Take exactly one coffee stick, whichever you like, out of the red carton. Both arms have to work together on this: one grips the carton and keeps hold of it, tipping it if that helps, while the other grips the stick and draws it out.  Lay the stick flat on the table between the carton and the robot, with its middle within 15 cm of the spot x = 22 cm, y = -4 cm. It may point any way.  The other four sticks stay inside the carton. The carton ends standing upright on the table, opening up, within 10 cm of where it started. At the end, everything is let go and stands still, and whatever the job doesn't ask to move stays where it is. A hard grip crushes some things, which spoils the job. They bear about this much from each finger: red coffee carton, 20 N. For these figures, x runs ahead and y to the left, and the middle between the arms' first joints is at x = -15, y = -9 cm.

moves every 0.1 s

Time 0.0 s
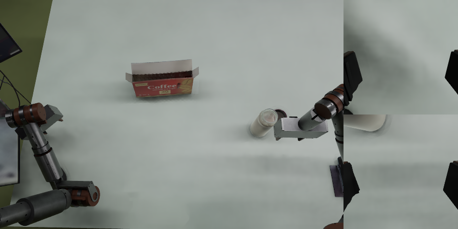C569 R605760327502600503600498498072e650733285 L379777346500596527577483561072e409757276

R495485505504498502500e498496506
R487458510511495505500e495488517 L502500502
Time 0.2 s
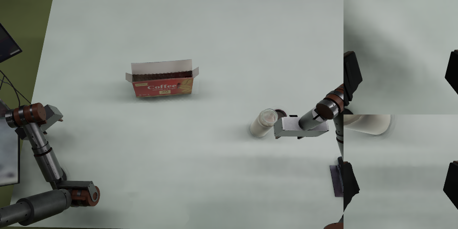C569 R603754329500600509600500500072e649732287 L379777346500596526577483562072e409757276

R487453510512495505500e495486518 L502499502
R495477505505498502500e497493510 L502499501
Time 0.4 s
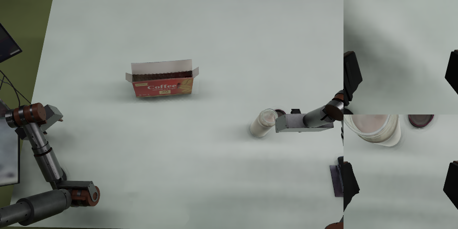C569 R601745331496599517600503503072e649729290 L379777346500596526577483562072e409757276

R500496501 L502500501
hold
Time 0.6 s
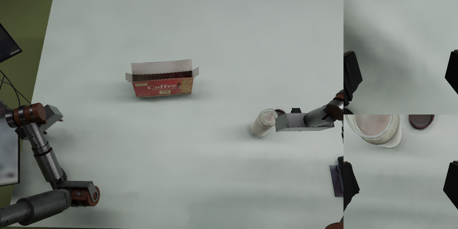C569 R600745331496598517600504503072e648729291 L379777346500596526577483562072e409757276

R501501499
R501501498
R501501499
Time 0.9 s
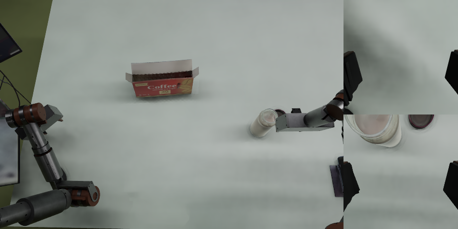C569 R601745331496599516600503503072e648729291 L379777346500596526577483561072e409757276

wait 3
R498499504501501501500e498501500
R494496515502505505500e493503503
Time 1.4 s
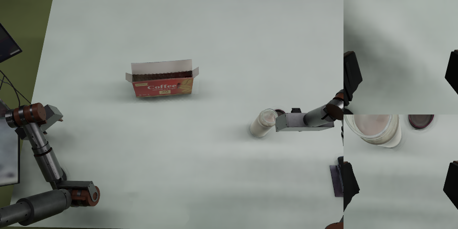C569 R600745332495598517600505501072e647729291 L379777346500596527577483561072e409757276

R489493529503511510500e486506507
R484490542503517515500e479508510
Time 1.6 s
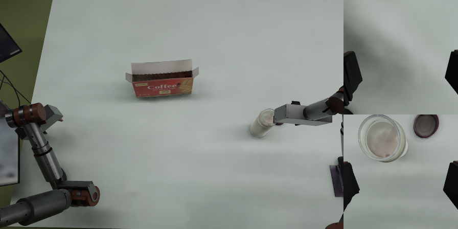C569 R597743340488597520599514491072e644731293 L379777346500596527577483561072e409757276

R483487552503522518500e472508514
R484486559502525521500e466508516
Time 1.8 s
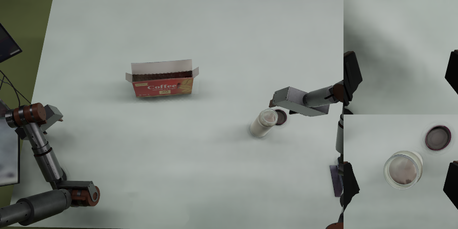C569 R594740353478594526592529473072e637733296 L379777346500596527577483561072e409757276

R484487563500527524500e460507517
R486492565497528525500e455505518
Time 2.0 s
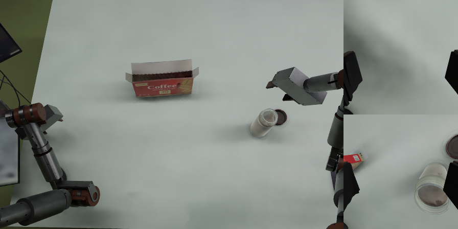C569 R592738367467589532577545455072e629734300 L379777346500596527577483561072e409757276

R485501563493528525500e451502519
R482511558490527525500e448499518
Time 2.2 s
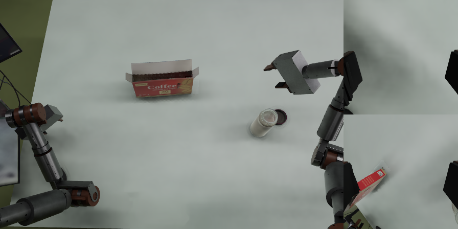C569 R589739381458584535555554437072e618735304 L379777346500596527577483561072e409757276

R476520551487525524500e446496516
R466530542483522522500e446493514
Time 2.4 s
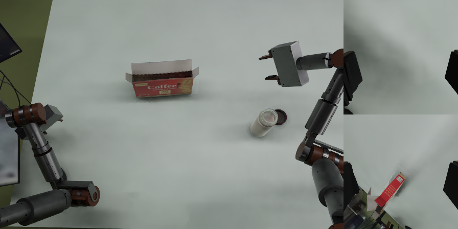C569 R584745392450579535532554422072e606734307 L379777346500596527577483561072e409757276

R455537532482518520500e447490512
R444540521481514517500e448488509
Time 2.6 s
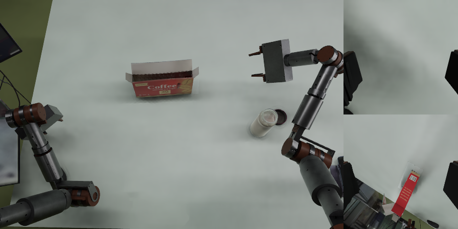C569 R574753399444576531513546412072e595732309 L379777346500596527577483561072e409757276

R435541508480509515500e451486507
R429537499482506512500e456485504
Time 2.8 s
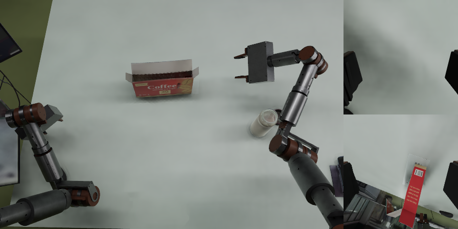C569 R560763401438574524503533406072e585729311 L379777346500596527577483561072e409757276

R429532491483503510500e461486502
R433525486485500508500e467486501
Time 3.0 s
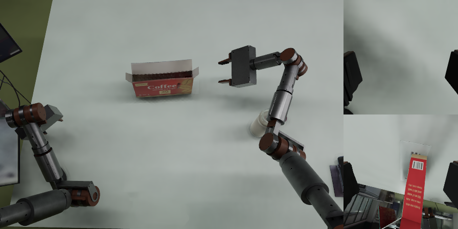C569 R545770398433573516499521402072e577726311 L379777346500596527577483561072e409757276

R442517485489500506500e473488500
R457511487492499503500e480492498
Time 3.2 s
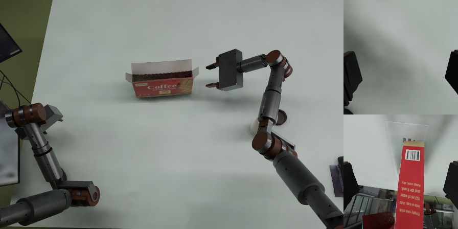C569 R534773395430571511499513401072e572724311 L379777346500596527577483561072e409757276

R475506492495499502500e490494500
R491501497e496498499
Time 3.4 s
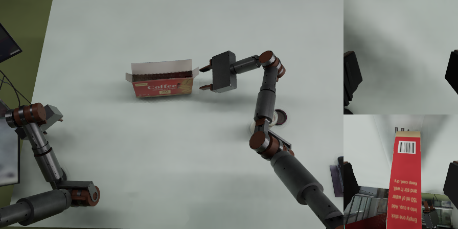C569 R530774394429570508499511401072e570722311 L379777346500596527577483561072e409757276

hold
hold
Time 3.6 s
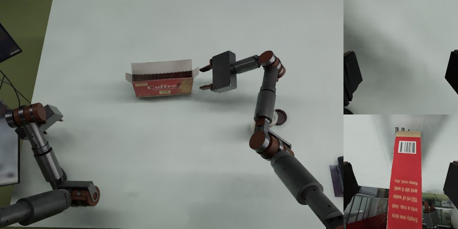C569 R530774394429570508499511401072e570722311 L379777346500596527577483561072e409757276

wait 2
R495502499500500500495 L503496503500508503495
R491504498499499500495 L507493506499515505495
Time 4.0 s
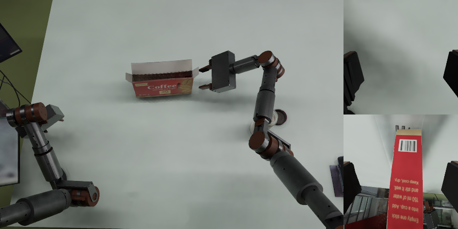C569 R528774394429570508499511401068e569722311 L381776346500596526583485554069e408757276

R489505497499499500495 L508493507499517506495
R489505499499499500495 L508493507499517507495e478504506
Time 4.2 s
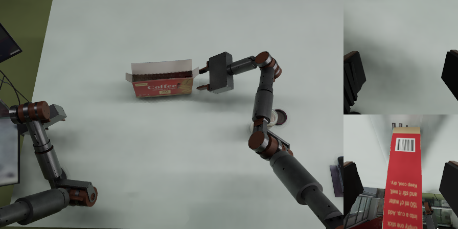C569 R526776394429570507500510400064e569722311 L383774348499597526590490543065e405757278

R489505499499499500495 L508492507499517506495e476503507
R490504499499499500495 L506493507499517506495
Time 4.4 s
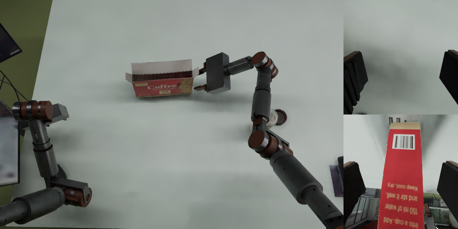C569 R523777393429570506501509400060e569720312 L385773350497597525596495527061e400758280

R489505499499499500495 L507492507499517506495
R489505499 L508492507499517507495
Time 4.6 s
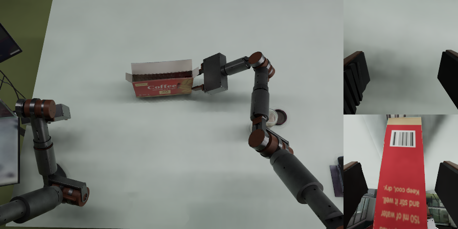C569 R521778393429570505501508400057e569720312 L386771351496597525598499517058e398757281

R489504499499499500500 L508492507499517507495
R490504499 L508493507499517506495
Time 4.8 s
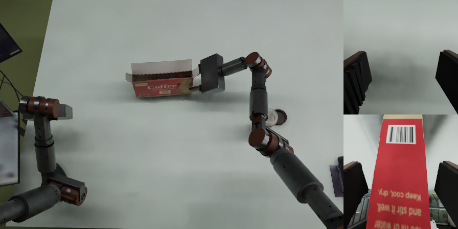C569 R518779393429570504502508400057e569719313 L388770352495597525600504504054e396757283

R488504500 L508492507500517506495e485497509
R489505500 L508492507499517506495e485496510
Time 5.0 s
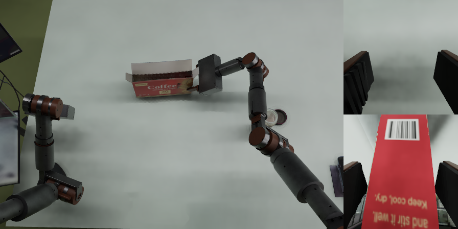C569 R516780393429570504502507400057e568718313 L390768354494597525599509490051e393756285

R491503499 L507492507499517506495
R493503500 L507492507499517506495
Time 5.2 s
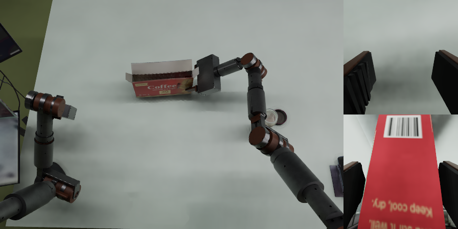C569 R514781393429570504502507400057e568717313 L392766355493597525596513477047e391755287

R495502500500499500495 L508493507499517506495
R496501500500499500495 L508492507499517506495
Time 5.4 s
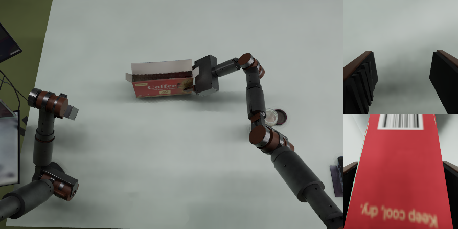C569 R513781393429570503503507400053e569716314 L394765357492596525592517464044e389753290

R499500501500500500495 L508492507499517506495
R500500500500500500495 L508492507500517506495
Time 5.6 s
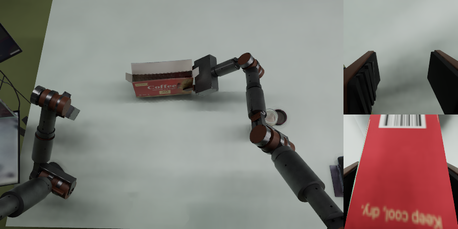C569 R512781393429570503503507400049e569716314 L396763358491596526585521452040e387752292

R500500500500500500495 L507492507500517507495
R500500499500500500495 L507493507499516506500
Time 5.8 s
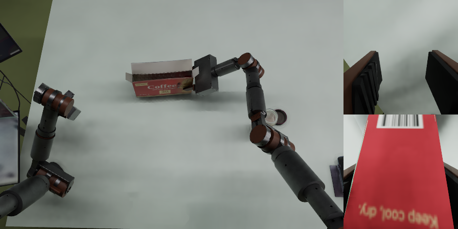C569 R513781393429570504502507400046e569716314 L398762360489596527577525441037e386751294

R500500500500500500495 L504496504499509503500
R501501501500500500495 L504496503500508503500
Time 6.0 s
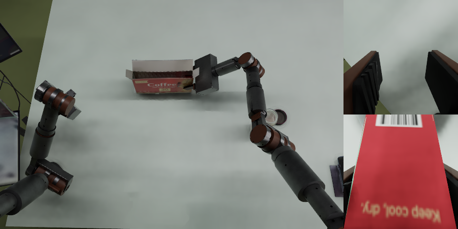C569 R513781394429570504502507400043e569715314 L398761361489596527572526436037e385749296

R500500500500500500495 L506494505499512505500
R500500499500500500495 L505495505499510504500
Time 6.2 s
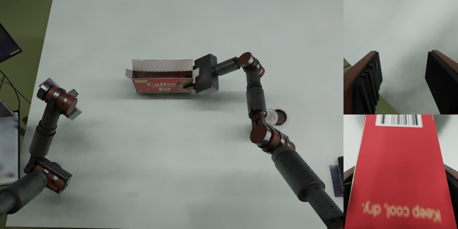C569 R513781394429570504502508400042e569715314 L400760362488595527565528429037e384748297

R500500499500500500495 L504495504500509503500e501497504
R500500499500500500508 L504496503500510504500e501497504
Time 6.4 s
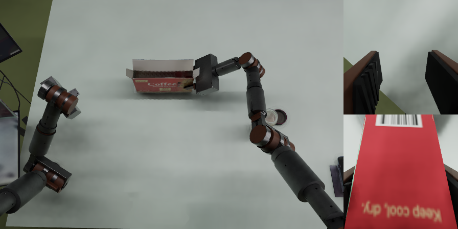C569 R513781394429571504502508400042e569716314 L400759362487595528558530425037e384747298

R500500498 L504496504500509503500
L504496503499507502500
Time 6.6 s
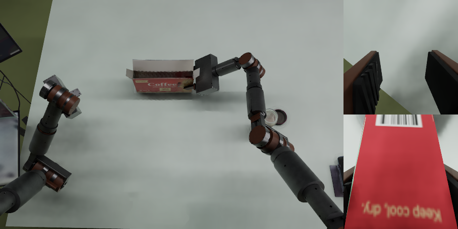C569 R513781394429571504502508400042e568716314 L402758363487595529553531421037e384747299

L503497503499506502500
L503497503500507503500
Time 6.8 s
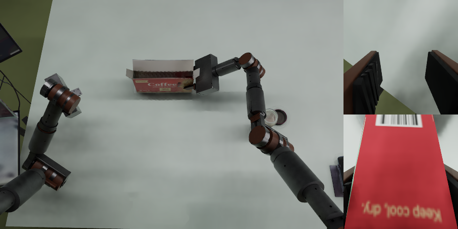C569 R513781394429571504502508400042e568716314 L402757363487595529548531418037e383746300

L503497502500506503500
R500500499 L503498502500505502500
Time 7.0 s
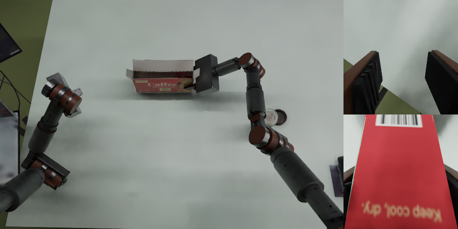C569 R513781393429571504502508400042e568716314 L403757364486595529544532416037e383745300

L502498502500505501500
L502498502500504501500
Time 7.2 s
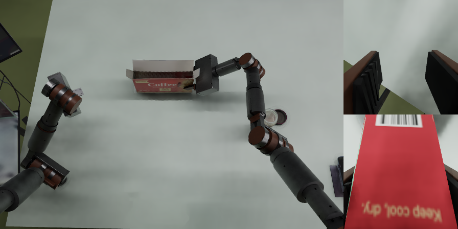C569 R513781393429571504502508400042e568717313 L403756364487595530540532414037e382745301

L501498501500503501500
R500494500 L504496504499509504500
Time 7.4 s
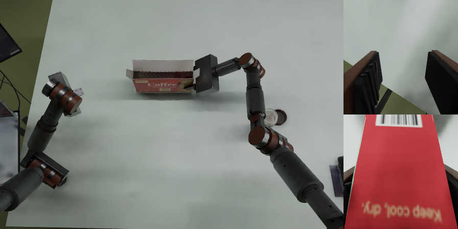C569 R513780393429571504502508400042e568717313 L404756365486594530536533413037e382744302

R500490500 L507493507499516506500
R500494500 L504495504500509503500
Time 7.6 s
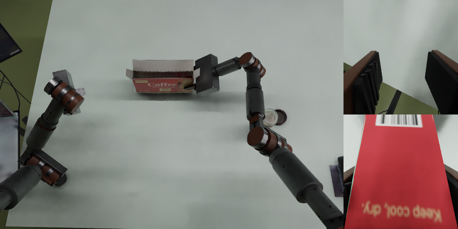C569 R513779393429571504502507400042e567717313 L405754366486594531525533409037e381742303

hold
hold
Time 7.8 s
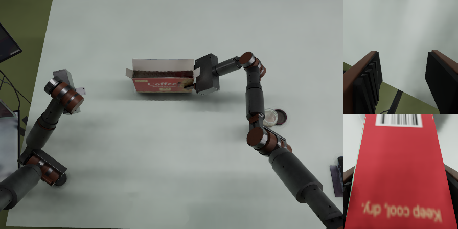C569 R513779393429571504502508400042e566718312 L405754366486594531525534409037e381742304

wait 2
R496500503506504500500 L506500501501506502500
R491499506512508500500 L512500502503511505500
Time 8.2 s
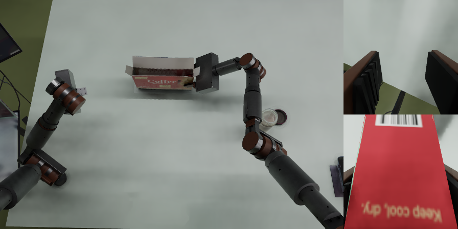C569 R513777395430570512498515401042e562722308 L407754367486593533518535408037e380742304

R489503502513509499500 L513500503504512506500
R491503502514509499500 L513500503503512506500
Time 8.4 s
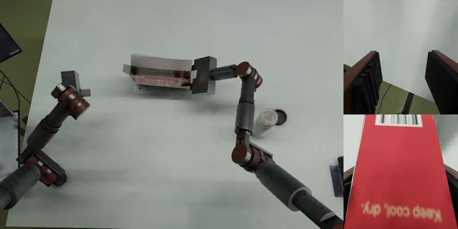C569 R511778396432569525491525404042e555729300 L410754367485592537508539408037e380742304

R492503501515509499500e483533460 L513500502503511505500
R494504500514509498500e491534460 L513500502504512505500
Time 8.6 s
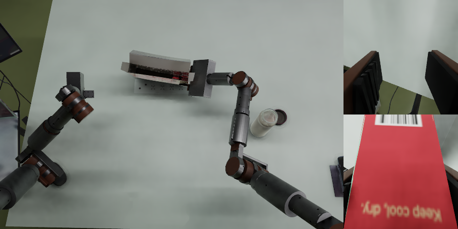C569 R509777397435566538484537408042e551735292 L413754368485590541498541409037e379741304

R497507499514509497500 L513500503504512506500
R497506499514509497500 L512500503503511506500
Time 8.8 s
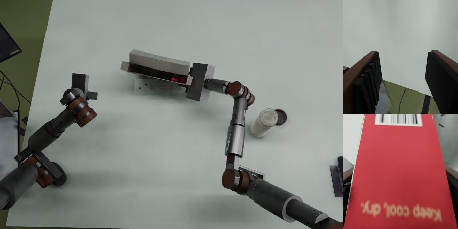C569 R509778397440562550479547415042e549741284 L416754369485588545488543411037e378741305

R497506498513508496500e500526464 L512500502503512505500
R498506498514508496500e508527466 L513500502503512505500
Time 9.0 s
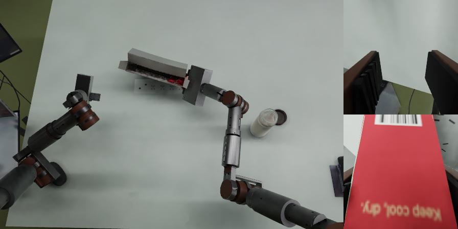C569 R508778398445558560475557422042e548746276 L419754369486586548478545413037e377741305

R502506497514508494500 L513500503503512506500
R502504496513508492500 L513500503504512506500
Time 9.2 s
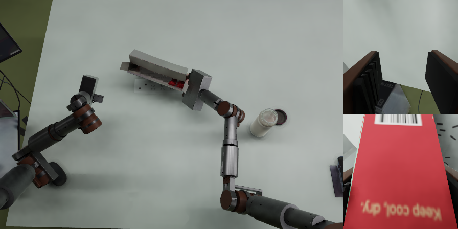C569 R509780397453554570473567430042e548750269 L422754370487584552468546417037e376740305

R501502496513506491500e508516475 L513499502504511505500
R502502496512506491500e515517479 L513500502503511505500
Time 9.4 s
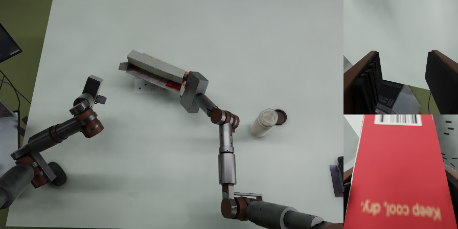C569 R510779397462548579475577442042e550753263 L426754370489582556457547423037e375740306

R505503497513505490500 L513500503503512506500
R505503496513505490500 L513500503504512506500
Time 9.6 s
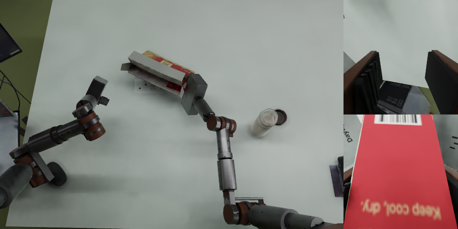C569 R511779397469542586480585451042e550755258 L429754371491580559448547429037e374739307

R506503496512504489500 L513500503504512505500
R505503495512503489500e510509487 L512500502503512505500
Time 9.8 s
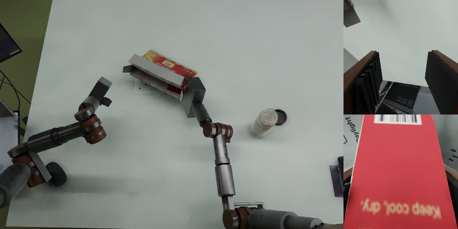C569 R512780396473538589484589458042e551756256 L431754371493579561441547434037e373738307

R505498496511503491500e512509490 L512499502503511505500
R505494497509501492500 L513500503503511506500
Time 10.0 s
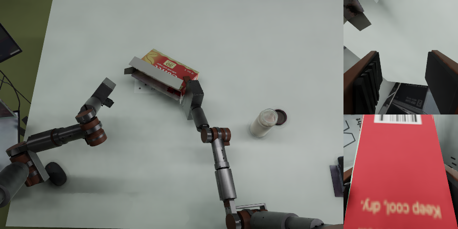C569 R513779395477532592490593465042e553758253 L434754372495577564434546440037e373738307

R504490498507500496500 L513500503504512506500e503505496
R503488498506500498500 L513499502504512505500e504509493
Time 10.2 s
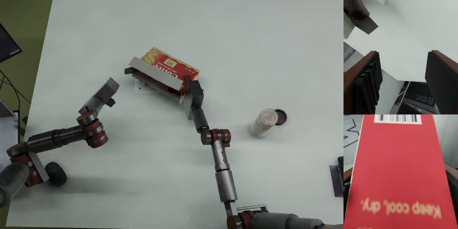C569 R514776394478528594492595470042e554759252 L436753373498574567426544449037e373738307

R503487498506501498500 L513501501503511505500
R502487498506501499500 L513501502503512505500
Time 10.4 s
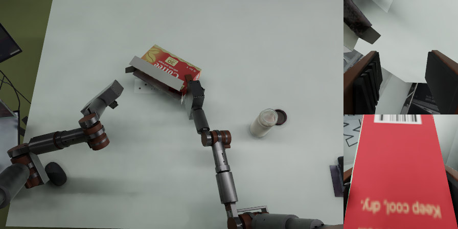C569 R514773394479524595493596475042e554759251 L440754373502573569420543457037e373739307

R502487499505500499500e507504498 L513500503503512505500
R502488499505500498500 L512499503504511506500e505508494
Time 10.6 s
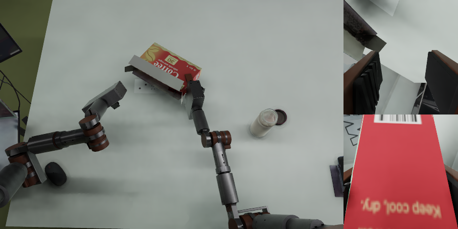C569 R515770394480519596495598480042e556760250 L443752374506569572414539469037e373739306

R503487499505500498500 L512498502504511506500e507511491
R502487499504500499500 L513499501502511504500
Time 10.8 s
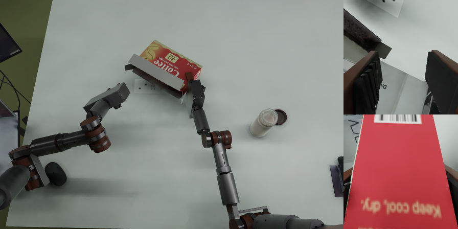C569 R515767394480517597495598482042e556760250 L446753374509569572411538475037e373740305

R502486499505500499500 L513496502503512505500
R502487499505500499500 L511494502504511505500e502504497
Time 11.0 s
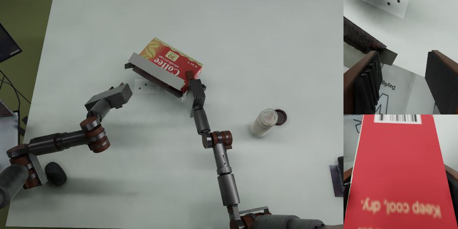C569 R515764394480513597496599486042e557761250 L448752375512567573407534484037e373740306

R502493499 L506496502502506503500e507510492
R502493499503500499500 L507497501501507503500
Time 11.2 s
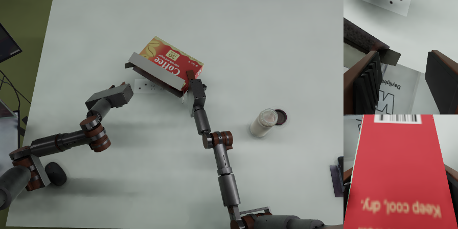C569 R516762393480511597496599488042e557761249 L450751375515567573406532490037e374741305

R502489499504500498500 L510493501503511505500
R502487499504500498500 L509492502504511505500e500500500
